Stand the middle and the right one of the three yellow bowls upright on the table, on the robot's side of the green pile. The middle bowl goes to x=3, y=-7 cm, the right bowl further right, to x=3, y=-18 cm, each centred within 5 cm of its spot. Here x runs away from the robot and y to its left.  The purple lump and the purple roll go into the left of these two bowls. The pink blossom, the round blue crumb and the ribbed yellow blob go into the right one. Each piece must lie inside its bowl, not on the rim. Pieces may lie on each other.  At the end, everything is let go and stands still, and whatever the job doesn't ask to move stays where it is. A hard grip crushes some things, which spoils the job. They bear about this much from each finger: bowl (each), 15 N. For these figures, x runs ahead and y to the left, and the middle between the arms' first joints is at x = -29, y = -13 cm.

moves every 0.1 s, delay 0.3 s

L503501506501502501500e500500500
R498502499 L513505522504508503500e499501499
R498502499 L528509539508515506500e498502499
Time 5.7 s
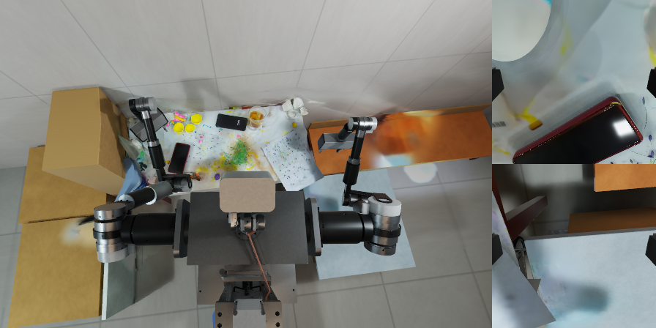C572 R606789366501600499600499503082e617775304 L395784385498600502572500569082e416767320

R499502499 L544513550511521507500e498502499
L558516550511524507500e498502499
L567519545511525507500e498502499
L566519533510523505500e499502499
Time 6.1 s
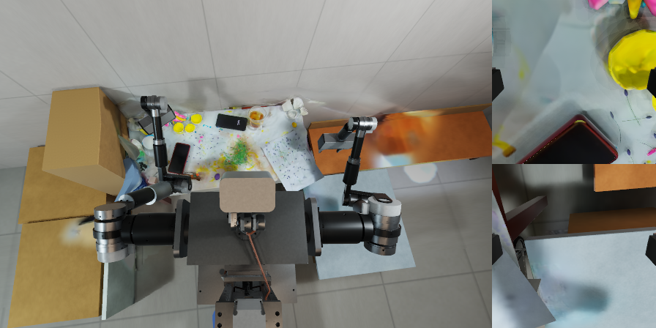C572 R606789367501600499600499503082e617775304 L401785395494599510580499560082e416767320

L556517521507518503500e499502499
L535512510504511502500e500501499
L512506502501504501500e500501499
L502503500
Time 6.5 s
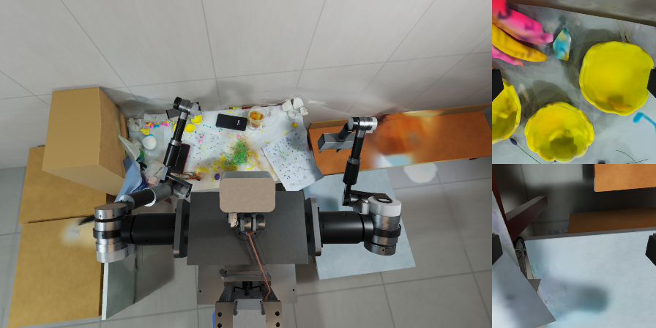C572 R606789367501600499600499503082e617775304 L428791416492595531596499528082e415767320

hold
hold
hold
L499501499
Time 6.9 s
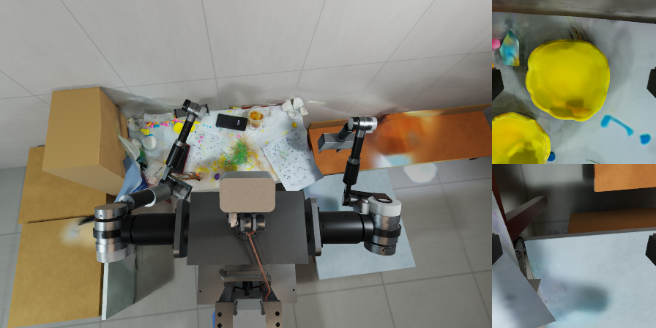C572 R606789367501600499600499503082e617775304 L438794418494594534598500518082e415768320

hold
L498508500e500502496
L496520501e499505491
L496522500e499506491
L498512499e500503495
L499502499
hold
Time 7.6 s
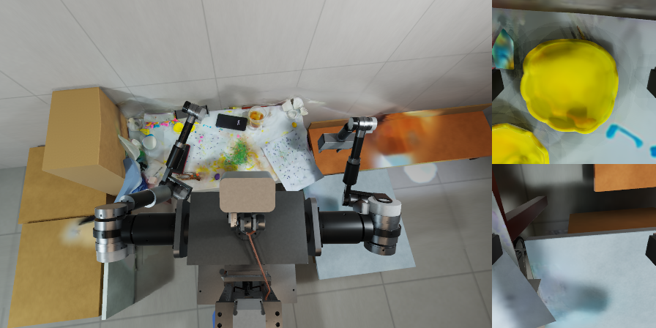C572 R606789367501600499600499503082e617775304 L437798419494594534598499518082e415768319

hold
hold
L500500500500500500473
L500500500500500500473
L500500500500500500492
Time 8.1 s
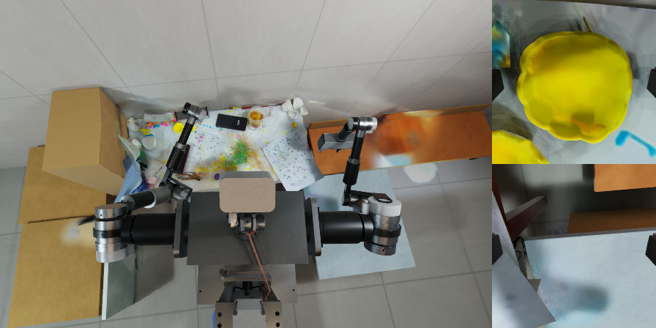C572 R606789367501600499600499503082e617775304 L436801418494594534598500518082e415769317

hold
hold
hold
L500485500
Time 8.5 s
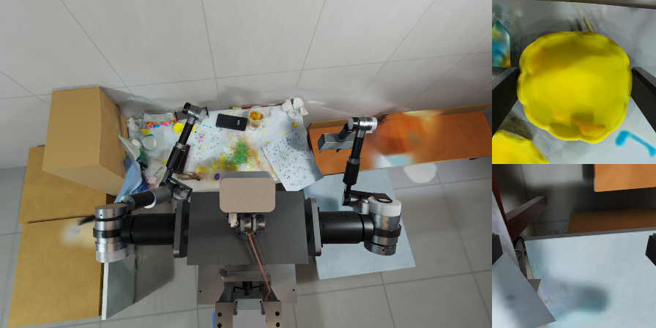C572 R606789367501600499600499503082e617775304 L436801418494594534598500518058e415769318

L500470500
L505473497501508500500
L511479494501515500500e477497508
L506490496500509500500e480498507
L499498500
hold
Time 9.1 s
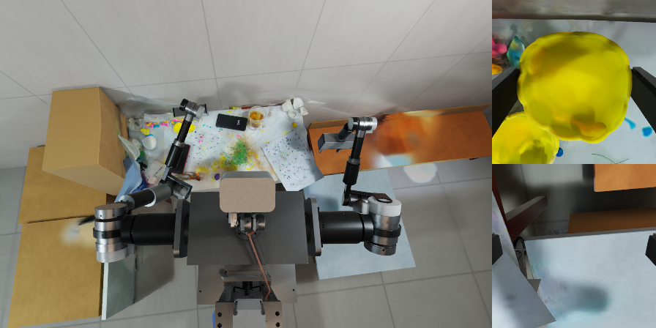C572 R606789367501600499600499503082e617775304 L438792417497594534599500510058e415768320

hold
L510501495500504500500e501501498
L537505482499515501500e506504494
L570509462498529502500e513507488
L594511441498539502500e518509483
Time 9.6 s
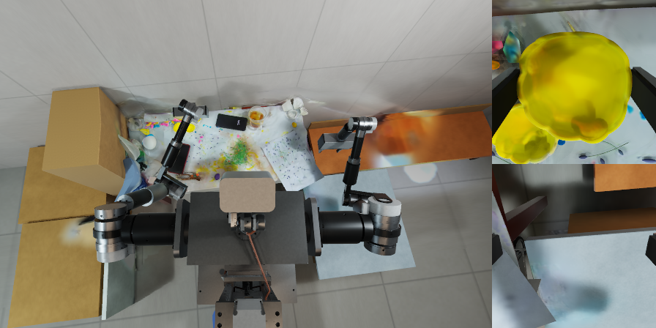C572 R606789367501600499600499503082e617775304 L439791416498594534600501505058e411768321

L605510422498545501500e521510479
L607506406499548500500e524510476
L597501400500547498500e523509476
L578497404500542497500e521507478
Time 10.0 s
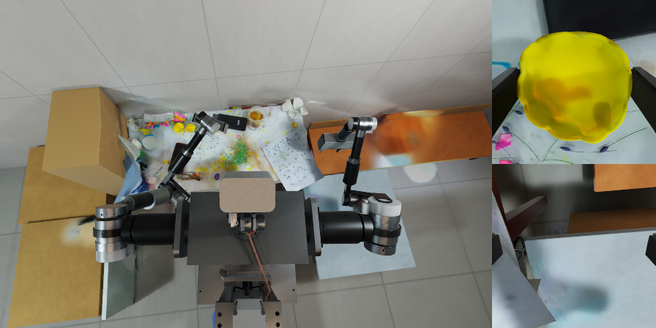C572 R606789367501600499600499503082e617775304 L471794397511595530591503458058e416770316

L557495420500532497500e517505482
L533495450500519498500e511502490
L512498482500507499500e505500497
L502500497
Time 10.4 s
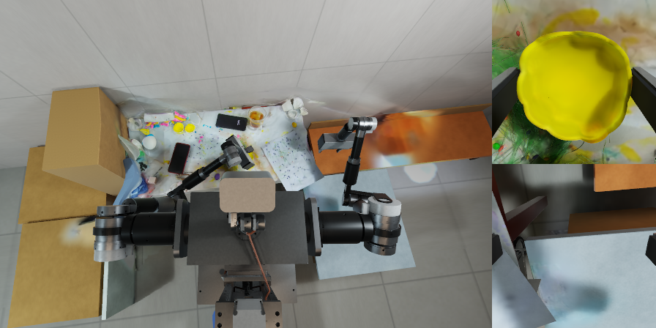C572 R606789367501600499600499503082e617775304 L506794361528594518550502414058e424774307

hold
hold
hold
L500508500e499502496
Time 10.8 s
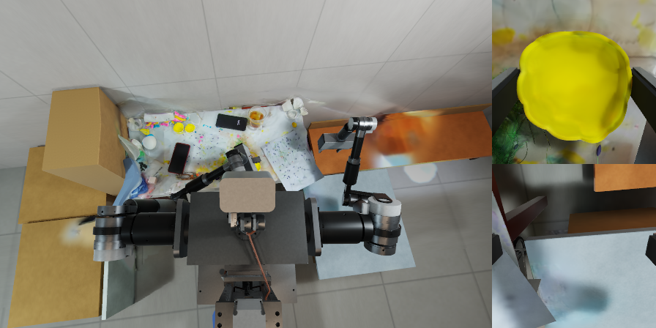C572 R606789367501600499600499503082e617775304 L514793348532594512535500406058e427775304

L500523500e496506486
L499527499e496507484
L499514498e498503492
L500503498
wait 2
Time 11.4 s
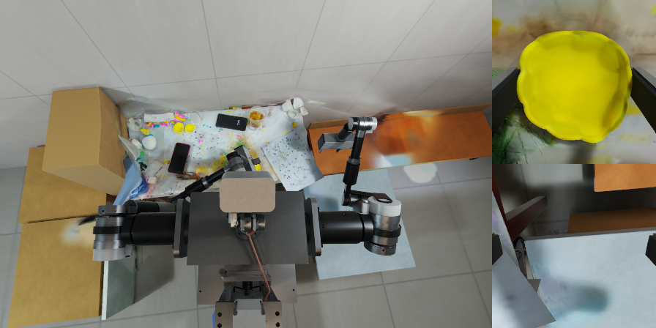C572 R606789367501600499600499503082e617775304 L514800349532594513535501406058e425776300

hold
L500501500
L500502500
L500503500
L500503500
hold
L499502500e505501493
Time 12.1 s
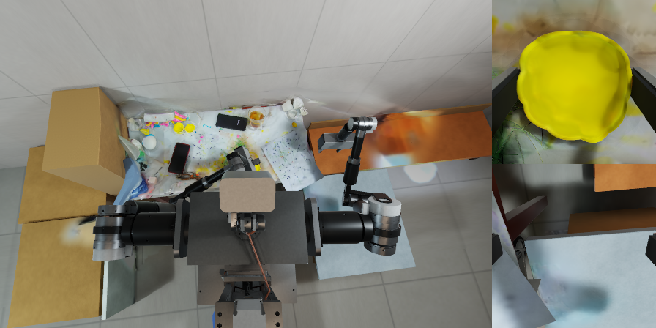C572 R606789367501600499600499503082e617775304 L515801349533594513535500406058e425776300

L500502500e506501492
L501503499
L500502500
L500500500
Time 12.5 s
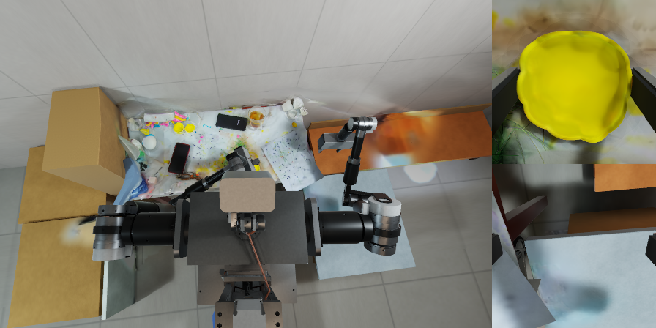C572 R606789367501600499600499503082e617775304 L514802349533594513535501406058e425777298

hold
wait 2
L500500500500500500509
L500500500500500500509
L500485500
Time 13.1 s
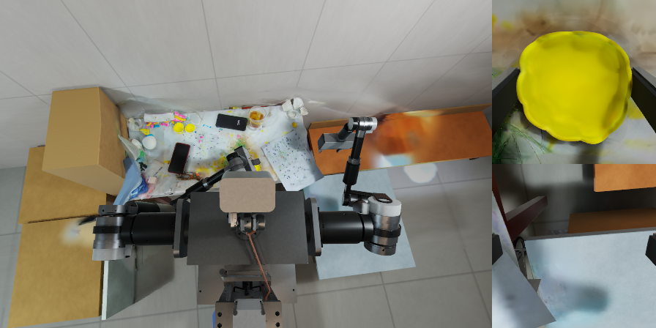C572 R606789367501600499600499503082e617775304 L514802349533594513535501406058e426777297

L500470500
L493466507500497506500
L484470512500493513500
L483469514500493512500
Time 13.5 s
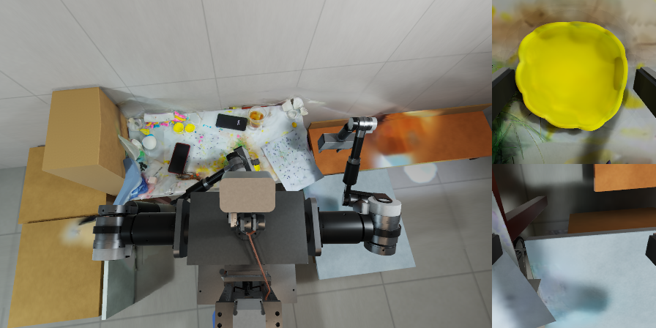C572 R606789367501600499600499503082e617775304 L513799348531594512535500406066e428776299

L483469514500495509500
L492482509500497504500e505489519
L499495503e497496510
hold
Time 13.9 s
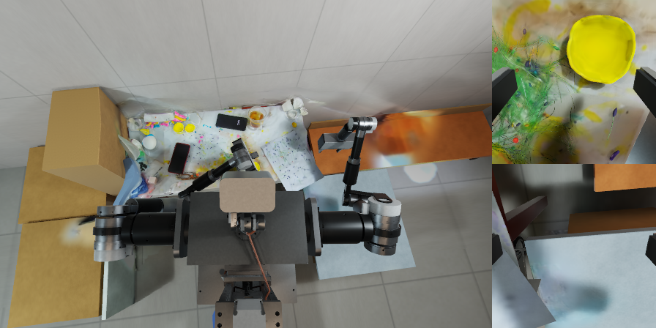C572 R606789367501600499600499503082e617775304 L507786352516598513542506409066e437770307

hold
hold
L492504508500500501500e494501503
L468516527499500504500e478502510
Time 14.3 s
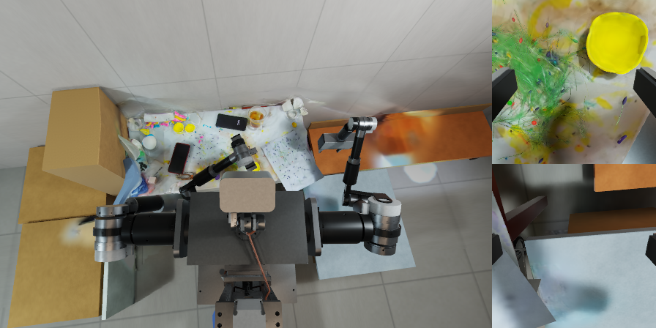C572 R606789367501600499600499503082e617775304 L505782354513598514544507410066e437768312

L437528551498499508500e459502518
L411530569499497510500e445499525
L389523578499495509500e435495527
L379512576500494508500e434490525
L384500567501494506500e439486521
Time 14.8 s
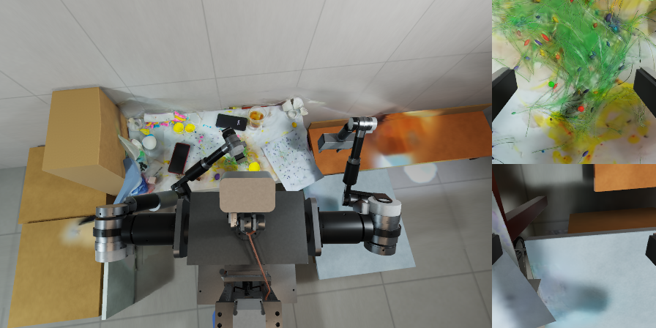C572 R606789367501600499600499503082e617775304 L487791369505599512543508410066e426768317

L404492552501494504500e452485516
L440491531501496502500e471490510
L477496511e488496503
L496499502
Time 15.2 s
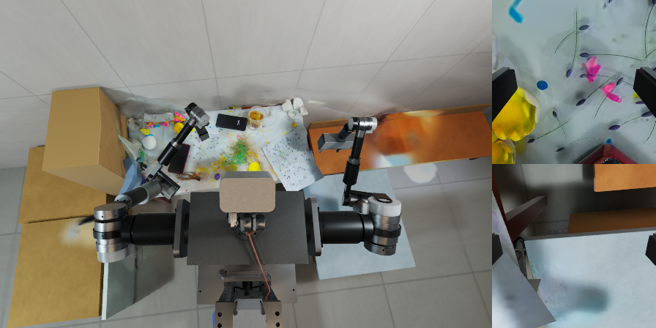C572 R606789367501600499600499503082e617775304 L439795398494599512548513413066e401764326

hold
hold
hold
L500509500e499503496
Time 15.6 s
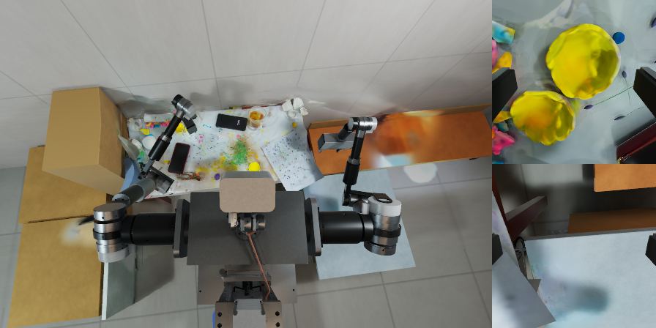C572 R606789367501600499600499503082e617775304 L428793404492599512550515415066e395762328

L500525501e499508490
L499528500e499508489
L499514499e499505493
L500503499
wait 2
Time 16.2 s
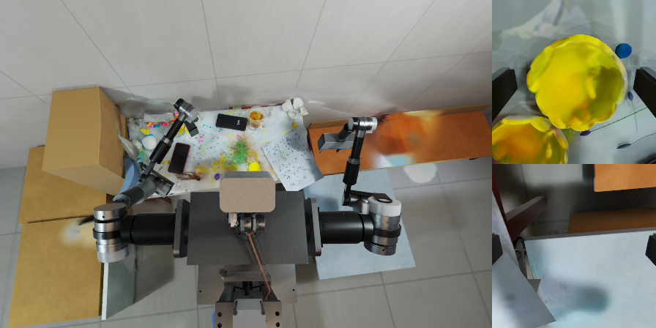C572 R606789367501600499600499503082e617775304 L429801404493599512550514415066e395764325

hold
L500500500500500500482
L500500500500500500482
L500500500500500500494
hold
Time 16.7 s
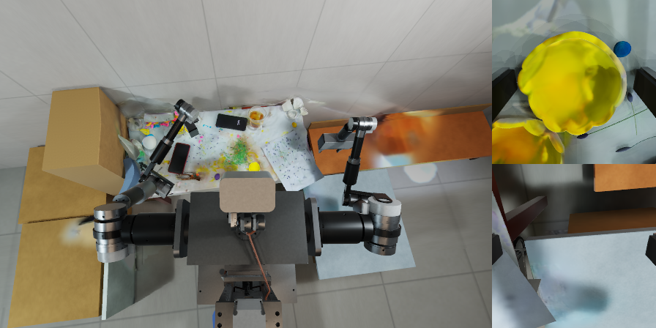C572 R606789367501600499600499503082e617775304 L429802404493599512550514415060e395764325

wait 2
L500485500
L500470500
L507467494501505499500
L515470487501510499500
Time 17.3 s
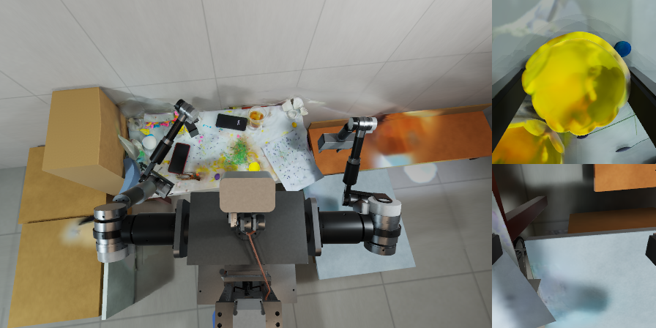C572 R606789367501600499600499503082e617775304 L429801404492599512550514415051e395764325

L517471485501506500500
L517471485
L511483492
L504496500
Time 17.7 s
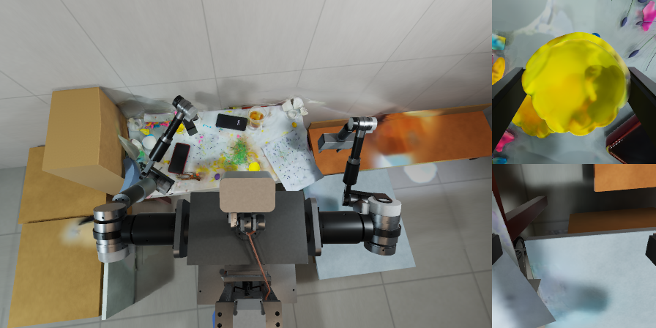C572 R606789367501600499600499503082e617775304 L432788400494599513543514411051e396762328

hold
hold
hold
L507504494499501501500e504502498
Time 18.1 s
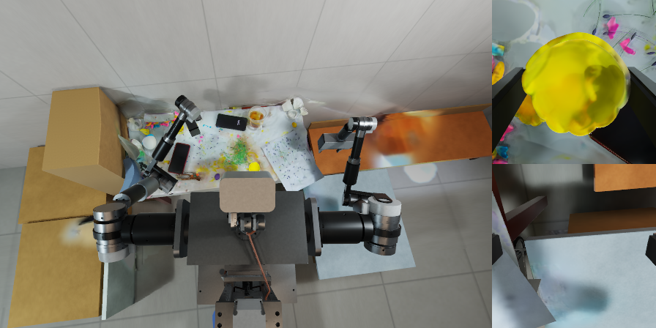C572 R606789367501600499600499503082e617775304 L437782397494599513542515410051e400762329

L526515477498502502500e514510489
L550526456498503503500e527518478
L569531437498504503500e538523467
L576526426499505501500e543523461
L577518421500505499500e543520458
L570507427501504497500e540514461
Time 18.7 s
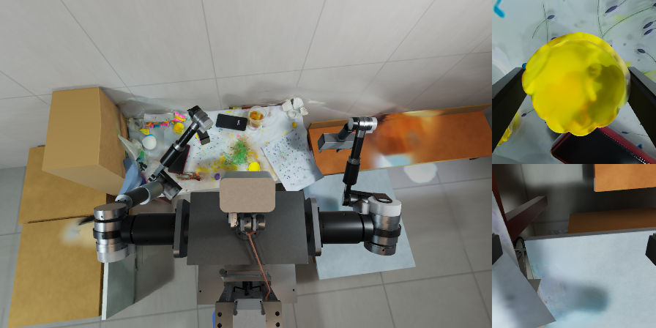C572 R606789367501600499600499503082e617775304 L447787388491599512541515410051e405765326

L556500439501504496500e533509467
L533498462500502497500e519505479
L513499485e508502491
L502500497
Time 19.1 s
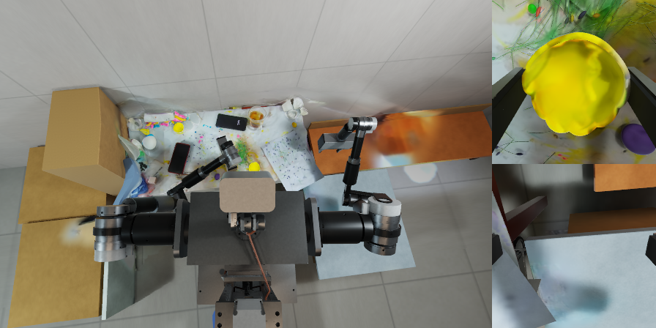C572 R606789367501600499600499503082e617775304 L479795357492599513535515408051e424773309

hold
hold
hold
L500506500e498502496
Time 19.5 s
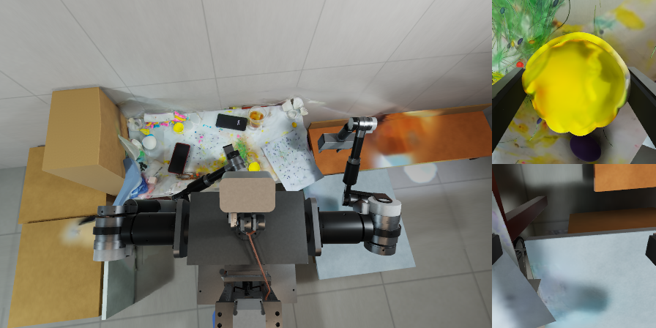C572 R606789367501600499600499503082e617775304 L487795347495599513534514407051e429774303

L500519500e495506488
L500521499e494506486
L499511499e497503493
L500503500
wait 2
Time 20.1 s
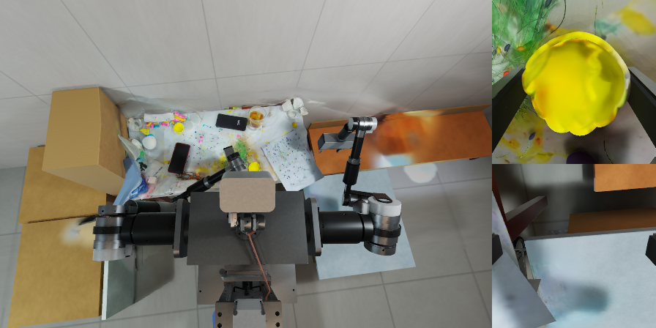C572 R606789367501600499600499503082e617775304 L487800347495599513535514407051e428776300

hold
L500501500
L500502499
L500502500
L500502500
hold
L500502500e502502493
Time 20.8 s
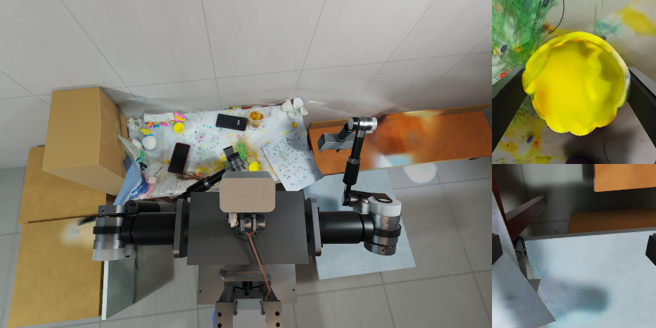C572 R606789367501600499600499503082e617775304 L487801347495599513535514407051e428776300

L500503500e503502492
L500503499
L500502499
L500502500
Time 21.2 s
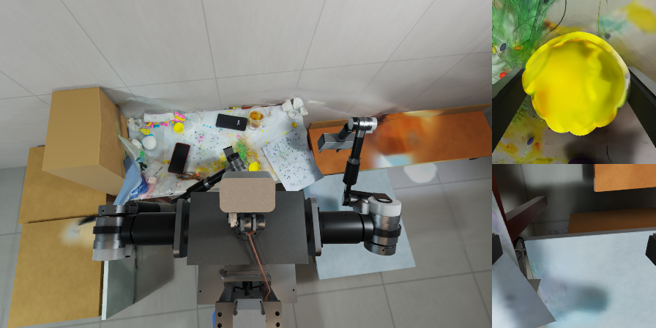C572 R606789367501600499600499503082e617775304 L487802347495599514535514407051e428776299

L500502500
L500502500
L500502500
L500503500
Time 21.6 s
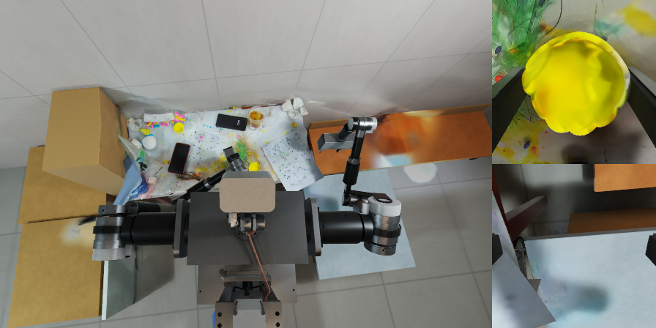C572 R606789367501600499600499503082e617775304 L487802347495599514535514407051e428776298

L499502500e502502493
L500500500
L500500500
hold
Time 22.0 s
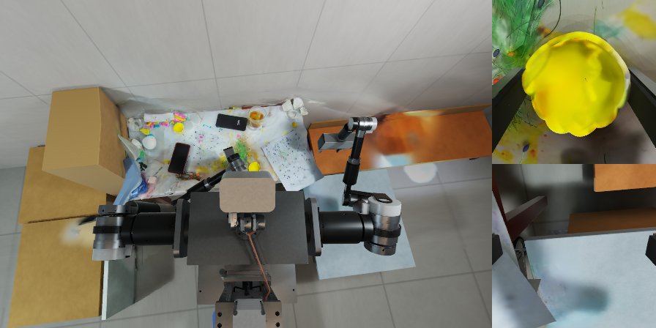C572 R606789367501600499600499503082e617775304 L487803347496599514535514407051e428777297

hold
L500500500500500500509
L500500500500500500509
L500485500
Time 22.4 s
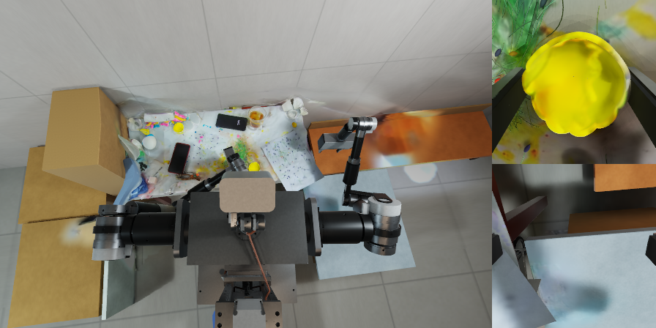C572 R606789367501600499600499503082e617775304 L487803348496599514535514407051e429777296

L500470500
L501480501
L502495501
hold
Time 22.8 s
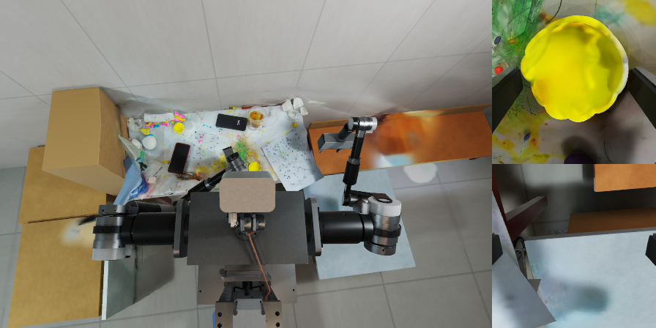C572 R606789367501600499600499503082e617775304 L486800347494599513535514407060e430776297

hold
hold
L500494495497507499460
L500488490494514499460
L500492494497508499479
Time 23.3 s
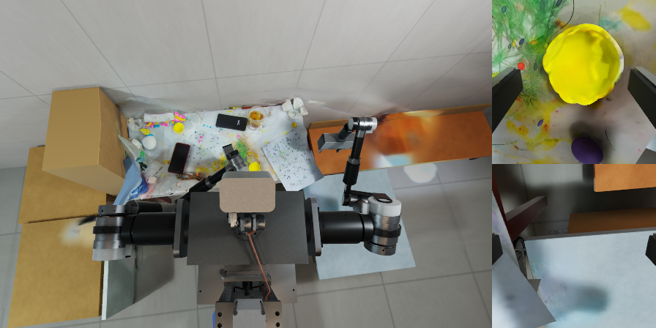C572 R606789367501600499600499503082e617775304 L487796348495599514535514408060e432775299

L500498500500501499490
hold
hold
hold
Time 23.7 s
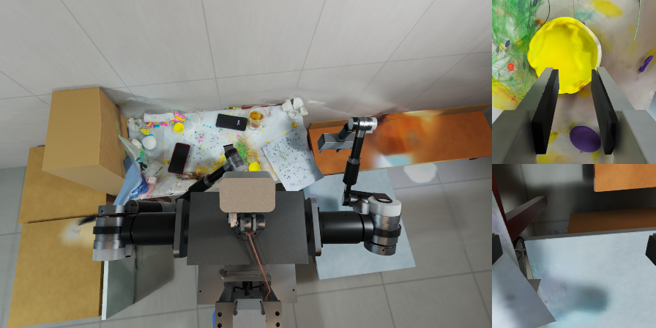C572 R606789367501600499600499503082e617775304 L487793345498600509523509403017e432775300

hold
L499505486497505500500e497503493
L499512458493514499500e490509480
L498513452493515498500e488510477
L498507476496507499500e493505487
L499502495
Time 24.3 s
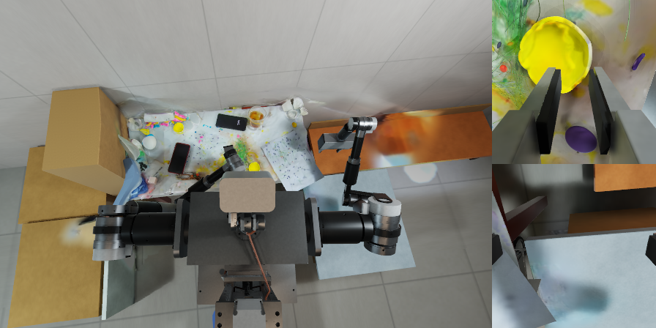C572 R606789367501600499600499503082e617775304 L487794343499600508521508403015e432775299

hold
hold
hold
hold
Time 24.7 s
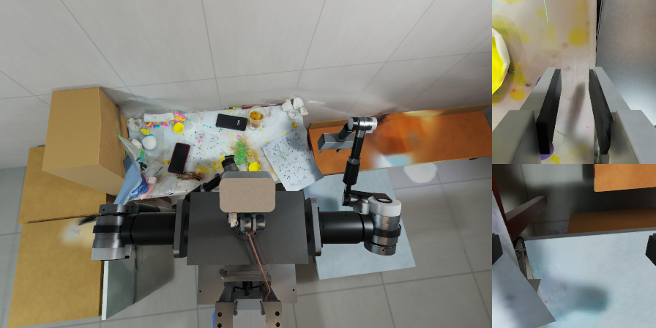C572 R606789367501600499600499503082e617775304 L486797330501600500508500400015e428778293

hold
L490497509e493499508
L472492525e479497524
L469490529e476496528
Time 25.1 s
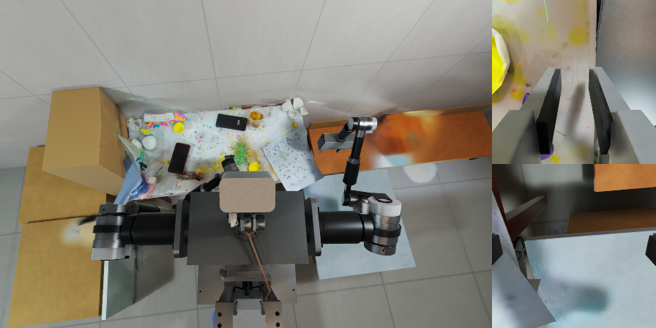C572 R606789367501600499600499503082e617775304 L486797330501600500508500400015e428778293

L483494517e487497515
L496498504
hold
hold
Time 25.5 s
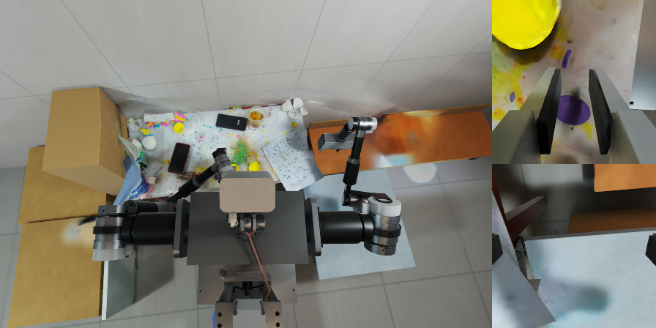C572 R606789367501600499600499503082e617775304 L477795339500600500508500400015e422777300

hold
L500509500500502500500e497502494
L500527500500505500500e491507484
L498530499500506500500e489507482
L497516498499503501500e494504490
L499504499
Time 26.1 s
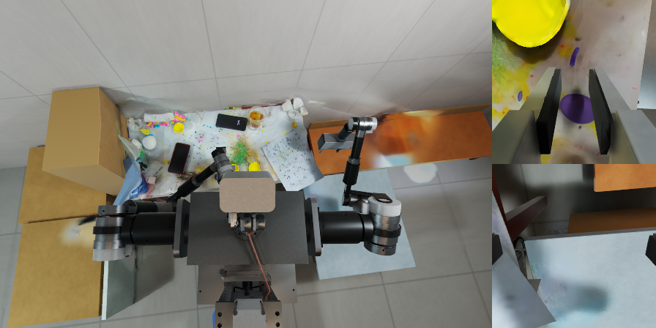C572 R606789367501600499600499503082e617775304 L477795340501600501506501400015e421777300

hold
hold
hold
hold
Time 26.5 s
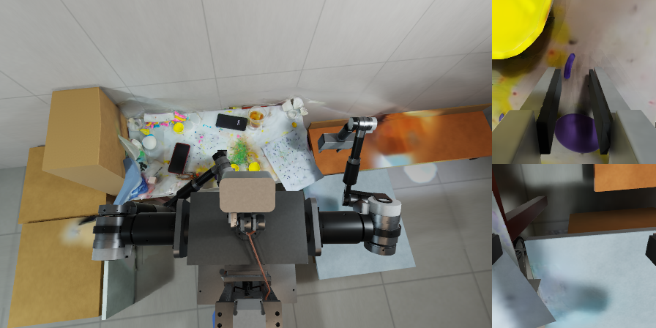C572 R606789367501600499600499503082e617775304 L476803339500600500501500400015e418779296

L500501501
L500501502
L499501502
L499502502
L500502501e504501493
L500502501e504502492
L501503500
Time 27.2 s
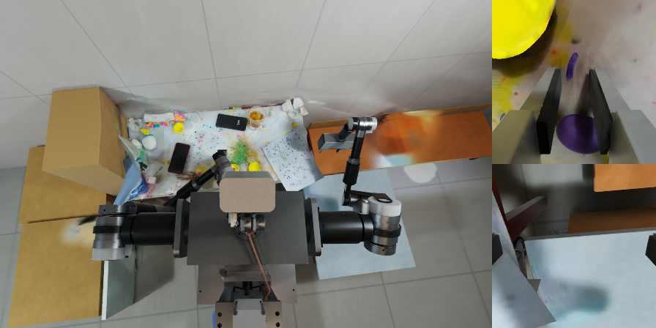C572 R606789367501600499600499503082e617775304 L476804339500600500501500400015e418779296

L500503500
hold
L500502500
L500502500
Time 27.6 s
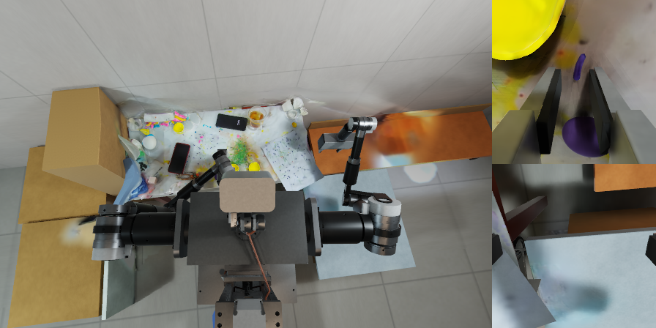C572 R606789367501600499600499503082e617775304 L476804340500600500501500400015e419779294

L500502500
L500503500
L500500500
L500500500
